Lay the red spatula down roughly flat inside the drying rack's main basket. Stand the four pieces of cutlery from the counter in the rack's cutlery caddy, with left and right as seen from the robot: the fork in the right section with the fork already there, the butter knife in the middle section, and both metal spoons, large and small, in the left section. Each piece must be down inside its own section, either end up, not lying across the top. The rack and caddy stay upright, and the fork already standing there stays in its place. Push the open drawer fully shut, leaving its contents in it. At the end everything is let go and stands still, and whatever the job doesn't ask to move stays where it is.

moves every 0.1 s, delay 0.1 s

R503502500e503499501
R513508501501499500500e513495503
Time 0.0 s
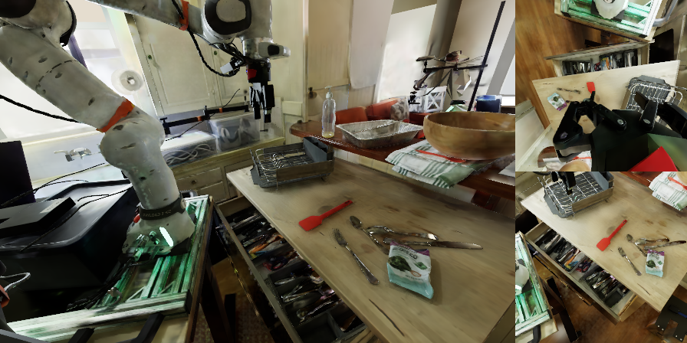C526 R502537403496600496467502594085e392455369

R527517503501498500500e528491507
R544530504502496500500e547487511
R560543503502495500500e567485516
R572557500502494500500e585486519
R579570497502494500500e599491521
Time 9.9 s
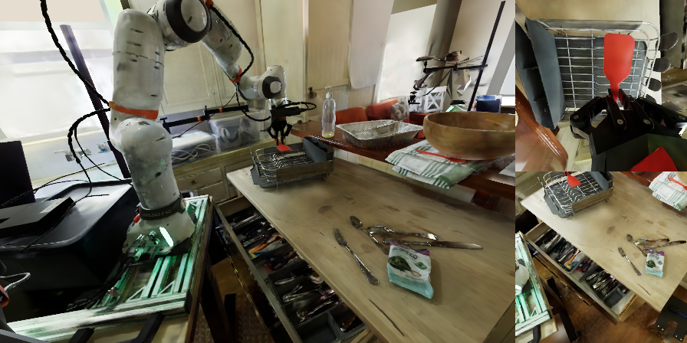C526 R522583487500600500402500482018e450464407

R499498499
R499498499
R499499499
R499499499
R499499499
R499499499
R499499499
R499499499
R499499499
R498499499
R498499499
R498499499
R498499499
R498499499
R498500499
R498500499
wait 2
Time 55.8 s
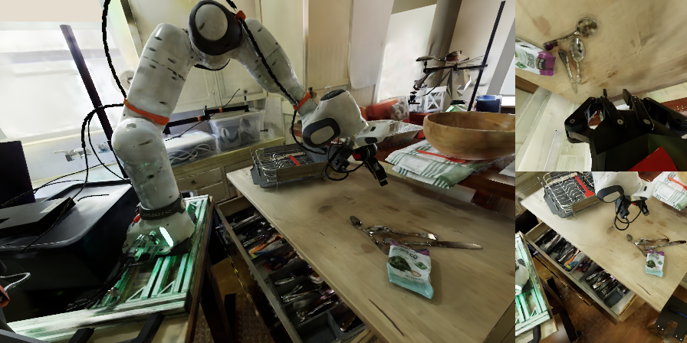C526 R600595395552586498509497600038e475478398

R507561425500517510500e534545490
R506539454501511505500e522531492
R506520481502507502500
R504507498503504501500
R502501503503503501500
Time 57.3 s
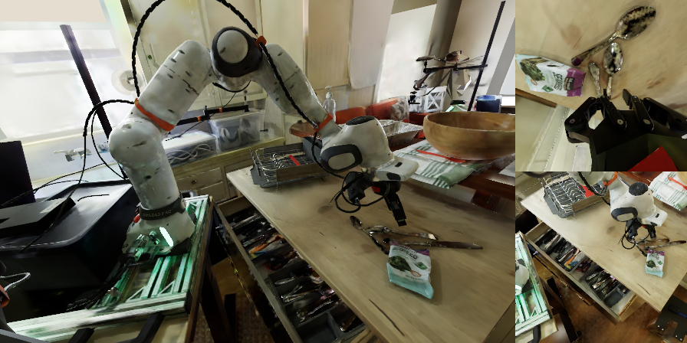C526 R603616368540591488529500596038e487493396

hold
hold
hold
hold
hold
hold
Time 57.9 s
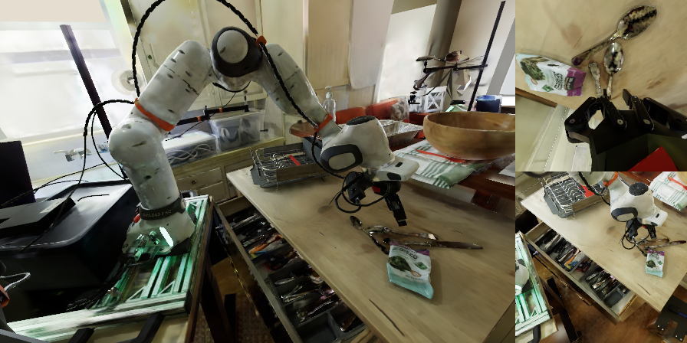C526 R603616368540591488528500596038e487493396

hold
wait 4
R499503500
R500506500
R500509500
R501511500
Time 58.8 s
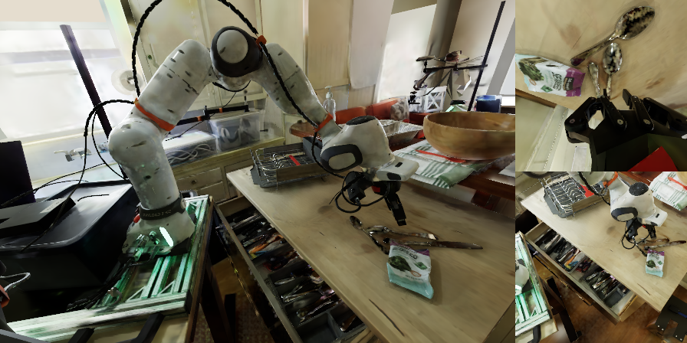C526 R603616368540591489528499596038e487493395

R502513499
R503514498
R504515498
R505515497498499499500
R507516497498499498500
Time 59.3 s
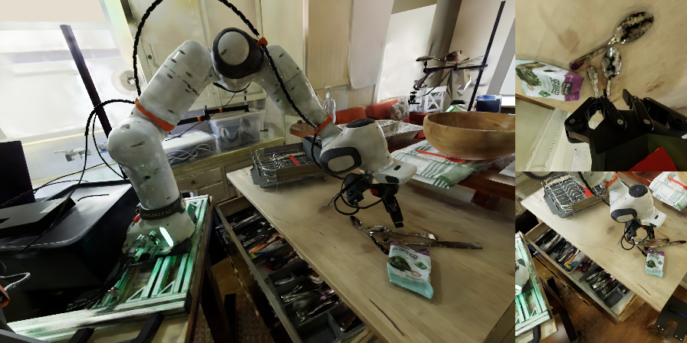C526 R602619369539592490528499596038e487494395

R508516497498499498500
R508514496497499497500
R508513496497499497500
R508514496497499497500
R508513496497499497500
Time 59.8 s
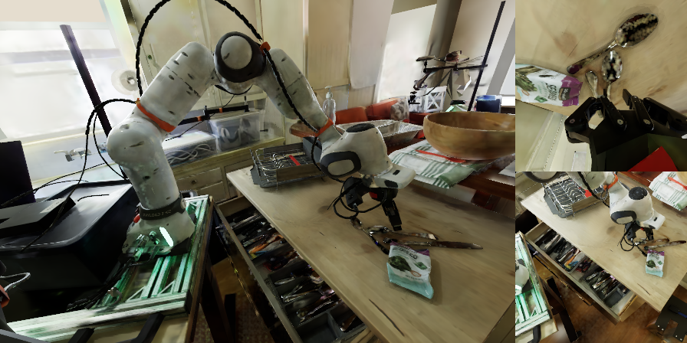C526 R602622370538592490528499596038e488496394

R508513495497499497500
R508514495497499497500
R508513495498499497500
R508514496498499497500
R508514495498499497500
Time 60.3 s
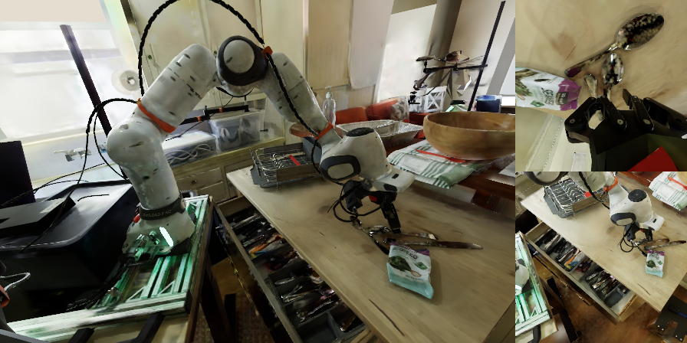C526 R602625370538592490528499596038e489498394

R508513495497499497500
R508514495497499497500
R508515496497499497500
R508514496497499497500
R508515496497499497500
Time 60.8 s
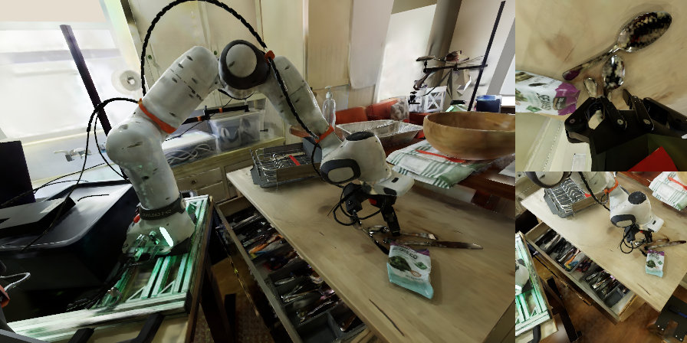C526 R602628370538592490528499596038e490500394

R506517496498499497500
R505518496498499497500
R504518495498499498500
R500500500500500500500
R500500500
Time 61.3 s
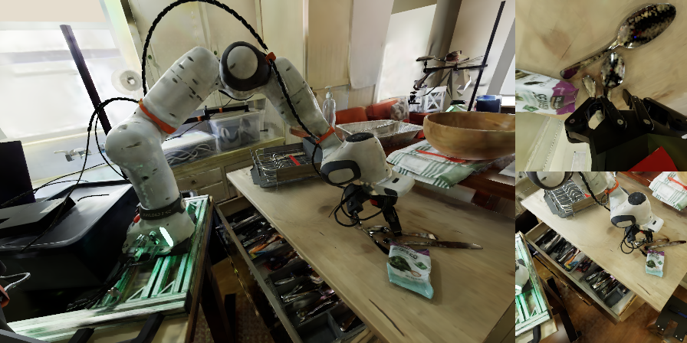C526 R603628370539591490528498596038e491501393

hold
hold
hold
hold
R499501498498500499492
R499502496496499498492
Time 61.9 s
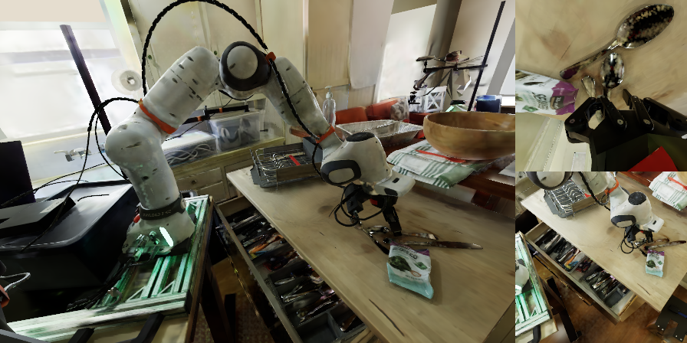C526 R603628370539592491528498596037e491500393

R499502495496499498482
R498503494497499499489
R498504493497499499480
R498504493497499499489
R498504494497500499490
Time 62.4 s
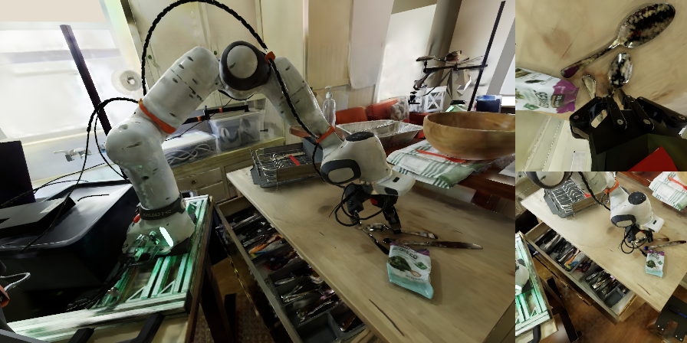C526 R603627369539591490528498596015e491500394

R498504495
R498504495
R499504496
R499504497
R499504498
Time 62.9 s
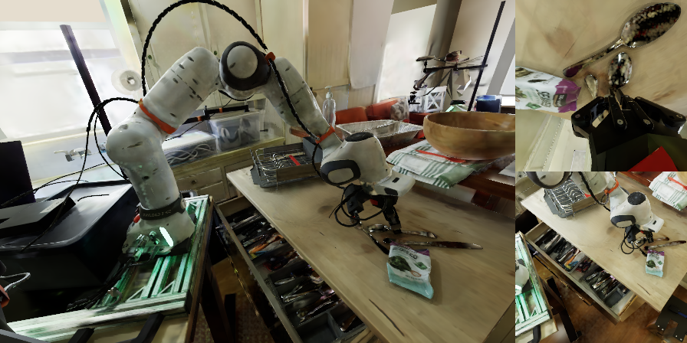C526 R603627369540591489528500596011e491501394

R499504498
R498504498
R498504498500500500490
R498503498500500500490
R498503499500500500490
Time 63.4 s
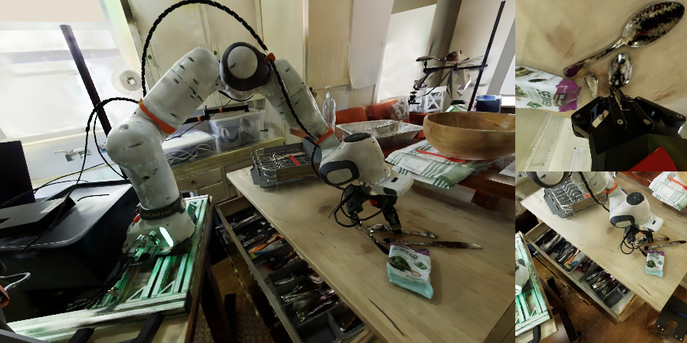C526 R603627368541590488528501596011e491501395

R498503500
R498502500
R498501500
R498493501
R498486501
R498466501
R499447502
R484431505
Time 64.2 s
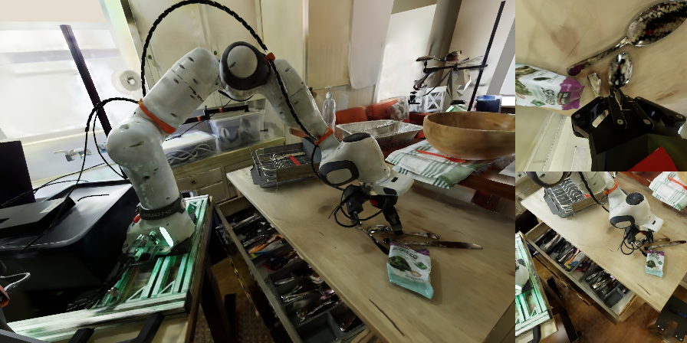C526 R603626367542590486528502596011e490499395

R467422510503500502490
R465439511504500503490
R454441512504500503490
R448441511504499503490
R442436509503499503490
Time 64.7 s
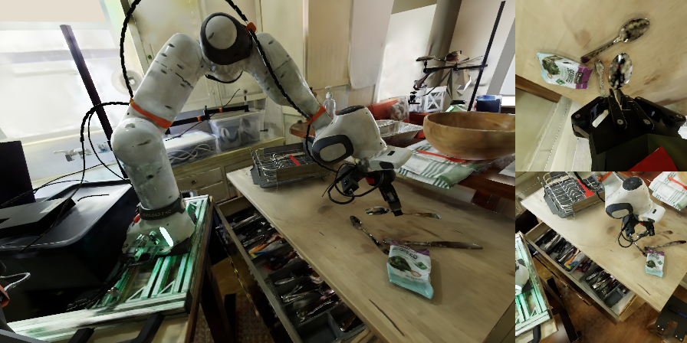C526 R597606367543589485528503596011e480484398

R439430511504500503490
R451446513505500503490
R449448515506501503490
R447447513506501502490
R447443511505501502490
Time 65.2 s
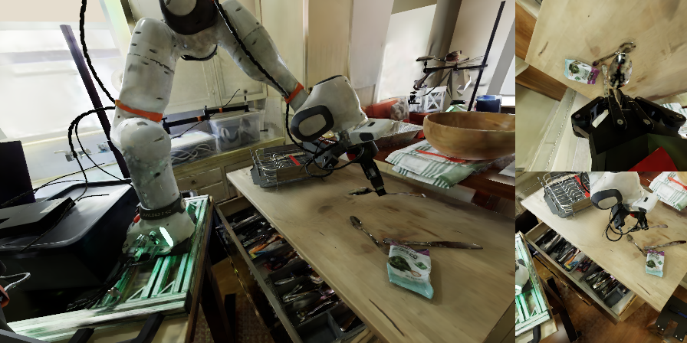C526 R582586367542589484527505596011e462468398

R454455514507501502490
R461463516508500502490
R467474514508500502490
R473483512507501503490
R481493511507501503490
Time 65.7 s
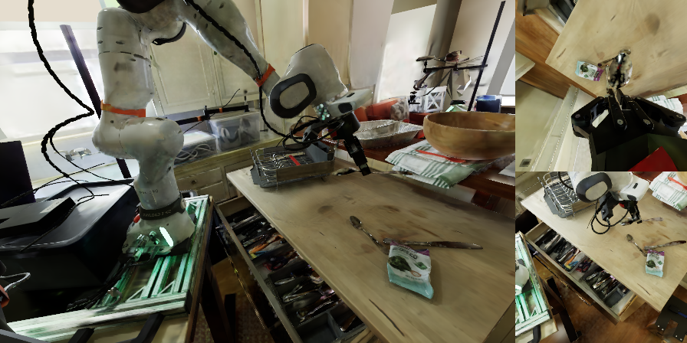C526 R569569367543589483527505596011e444456391

R489500510506501503490
R495500506504501502490
R499499503503501501490
R501498502
R501497502
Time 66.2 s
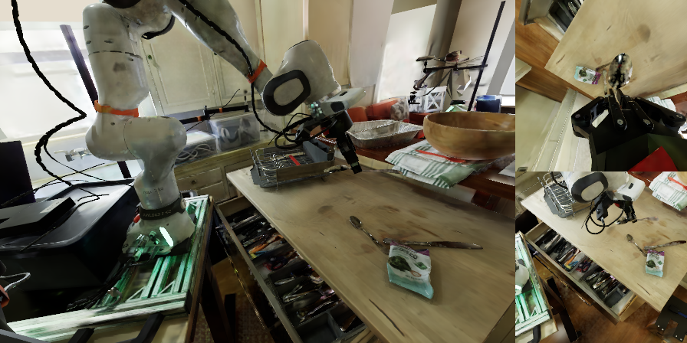C526 R565569369542590487526502596011e439454386

R501497502
R502497502
R502497502
R503497501
R502498500
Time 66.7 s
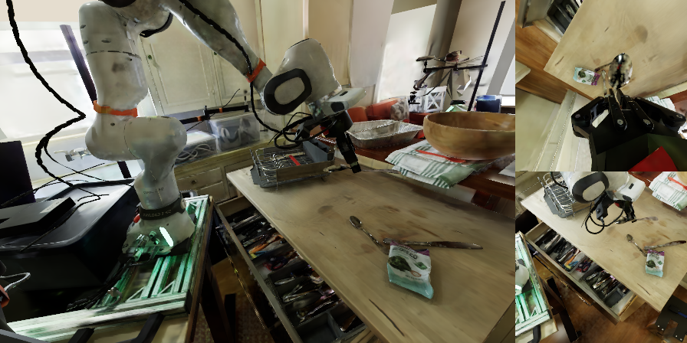C526 R565568370541591489527500596011e439454384

R502498499
R501499499
hold
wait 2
R500500500498499500490e501501504
R502499503497497500490e501501505
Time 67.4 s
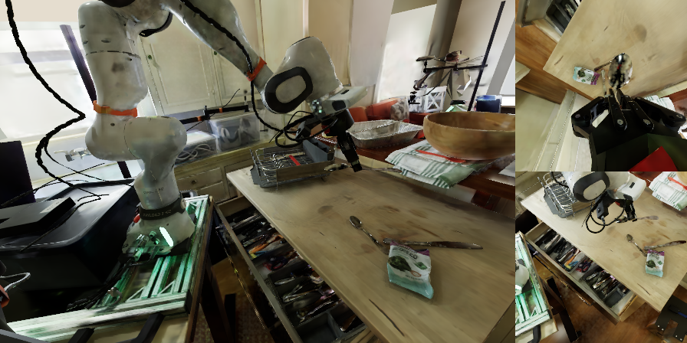C526 R566568370541591489527499596011e439454383

R506496508495492500490e501501507
R510493514493487500490e502502509
R514490520489481500490e502502511
R516487524486476500490e503502512
R519485530484472500490e503503514
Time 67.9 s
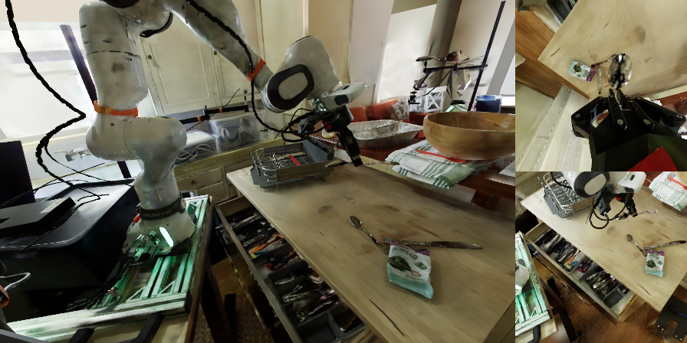C526 R568566376543590489514506599011e440454385

R520484536482467500490e504504515
R522483541479463500490e504504517
R522483546476460500490e505505518
R522484552474457499490e506506519
R522484557473455499490e507506520
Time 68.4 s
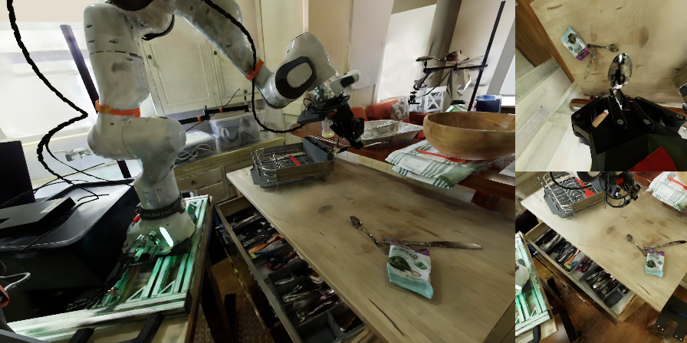C526 R575560391548587489477525594011e440455388

R520485562472453499490e507507521
R519486567470451499490e508508521
R517487571468450499490e509508521
R515488575467449498490e510509520
R512489577467449498490e510510520
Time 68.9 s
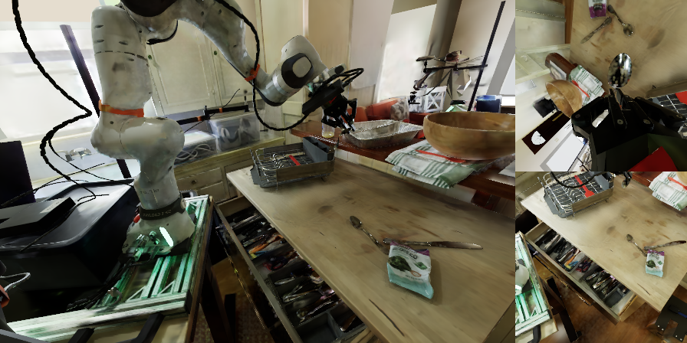C526 R581554420557582492429554544011e442457395

R509491579467448497490e510510520
R506492581467448496490e511510519
R502493582467449495490e511511518
R499493583468450495490e512511517
R496493583469451494490e512511515
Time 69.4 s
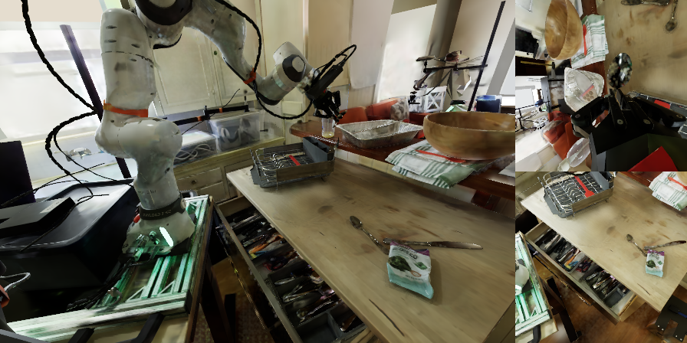C526 R580550453564577500427561469011e445460402

R494493581470452493490e512511514
R491493579471453492490e512511513
R489493576472455491490e512511512
R487492573473458491490e511510511
R486491569475460491490e511510510
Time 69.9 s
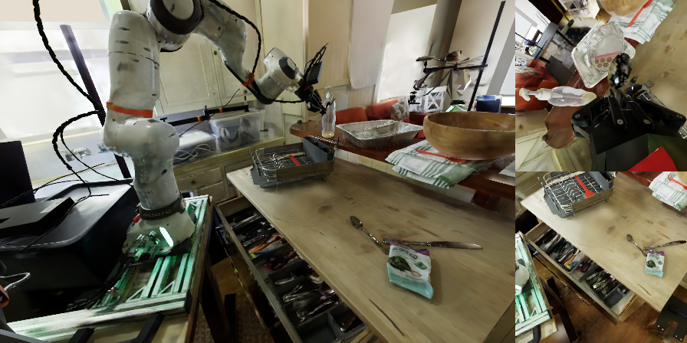C526 R576547481568573511464546419011e447463406

R485490565478463490490e510509509
R485489560480465490490e510509508
R485490554482468490490e510508507
R486490549484472491490e509508506
R487491543486475492490e509507505
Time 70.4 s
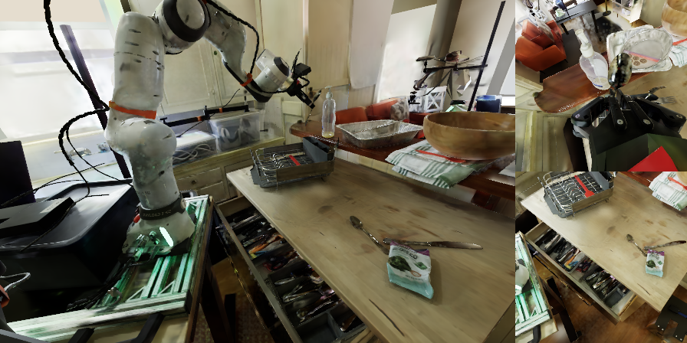C526 R567542506569568524515520403011e450465409

R489492537488478493490e508507505
R490494531490482494490e507506504
R493496524492486495490e506505503
R495499517495490497490e505504502
R497501511497494498490e504503502
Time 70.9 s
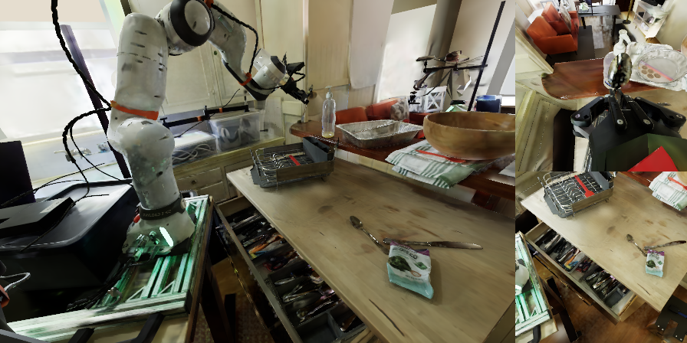C526 R563539518569566531538505407011e452467410

R499502507498496499490
R499503505499497500490
R498503505
R498503505
R498503505
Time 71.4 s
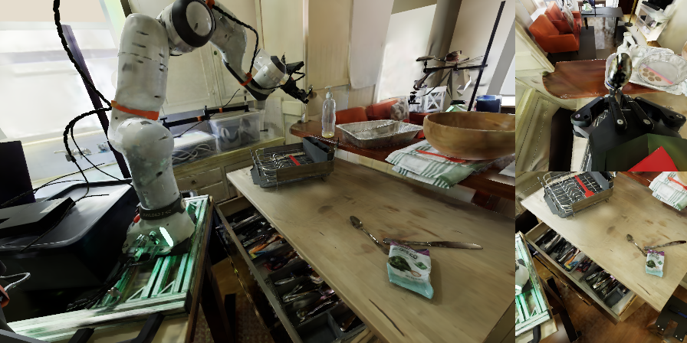C526 R563538519569565532540503408011e452467410

R498503504
R499502503
R499501502
hold
hold
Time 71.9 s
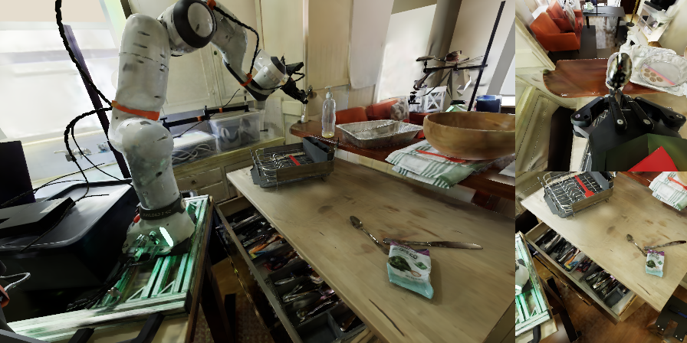C526 R563539520568566532542502409011e453468411

hold
R504505501
R508511502
R516521503501500501490
R523528505502500501490
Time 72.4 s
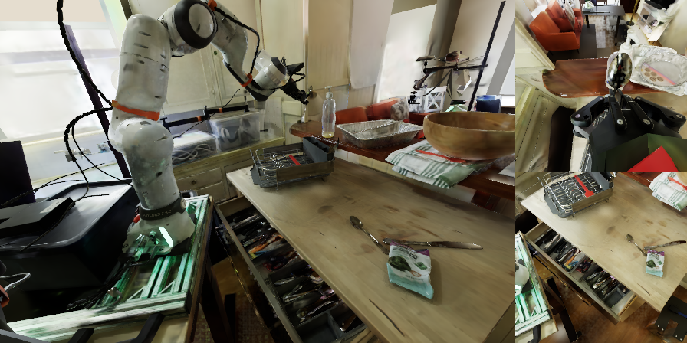C526 R563540520568566532541502409011e454469411

R527533507
R529535508503500500490
R525537509503500500490
R521537508503500499490
R514539507503500499490
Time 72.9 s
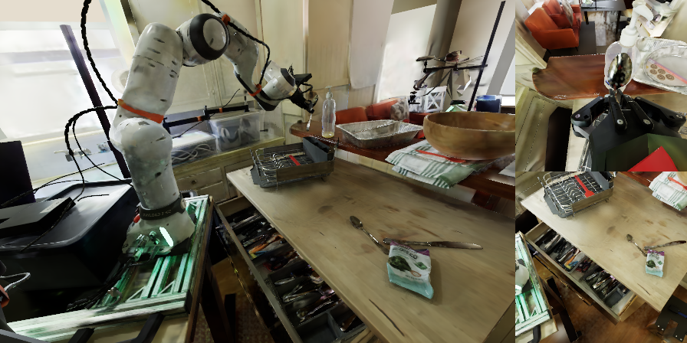C526 R572553521566567533541504409011e461476416

R508540506503500499490
R503540505
R500540506
R498539506
R498539506
